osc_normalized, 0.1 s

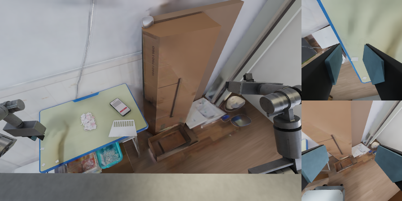R 542 -399 372, 76 0 -65, -2 -100 -2, 82. L 419 664 59, -1 0 -100, 6 -100 0, 34. Base. Camera 73 0 855, 62 0 -79, 0 -100 0

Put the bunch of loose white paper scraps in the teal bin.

[-0.002, 0.000, 0.004, 0.000, 0.000, 0.000, -1.00, -0.006, 0.002, -0.010, -0.001, 0.005, 0.001, 0.19, 0.000, 0.000, 0.000]
